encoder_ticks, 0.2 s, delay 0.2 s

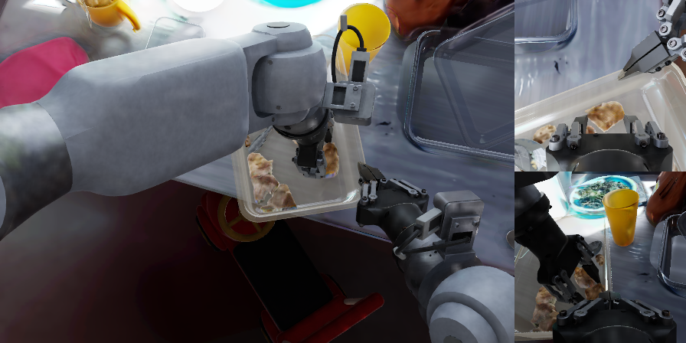R joints 1 37 -52 106 99 -27 26, 570 -88 81, 60 40 -70, 42 -90 -16, 2. L joints 143 84 -74 -58 -75 26 41, 587 -38 20, 2 -27 -96, -100 -9 1, 52. Camera 359 -2 811, 22 7 -97, 28 -96 0
2063,2473,1460,3249,3176,1739,2339,2,3672,3002,1204,1383,1197,2343,2510,52

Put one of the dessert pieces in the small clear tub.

2063,2473,1460,3249,3176,1739,2339,0,3622,2969,1203,1349,1192,2361,2526,48
